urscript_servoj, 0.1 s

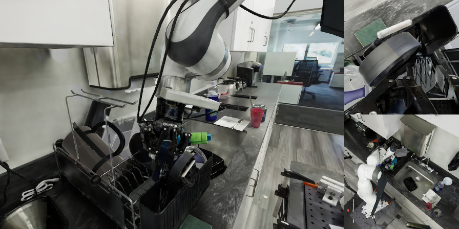R joints 5 12 19 -126 34 135 27, 479 298 177, -13 43 -89, 53 79 31, 37. Camera 256 568 437, 54 -77 -34, -82 -57 -1
servoj([0.0834, 0.2081, 0.3291, -2.2036, 0.5881, 2.3604, 0.4778])
rq_move(147)

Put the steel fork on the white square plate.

servoj([0.0811, 0.2104, 0.3301, -2.2032, 0.5908, 2.3505, 0.4790])
rq_move(167)
